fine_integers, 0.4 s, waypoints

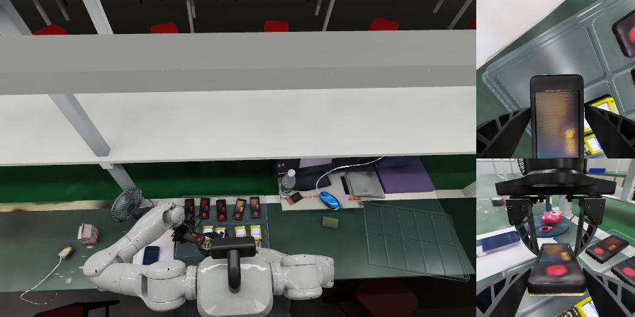R 247 150 103, 47 82 -34, 87 -50 -1, 55. L 285 216 85, -10 -17 -98, 86 -50 0, 68. Camera -135 3 1391, 55 -4 -83, -6 -100 1
24654,14991,10284,-18958,-10877,-13182,5497,28486,21550,8483,26328,15118,-2594,6777

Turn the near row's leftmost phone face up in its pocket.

24664,14957,10291,-15233,-19042,-16796,4390,28453,21556,8404,26306,15133,-2588,7048
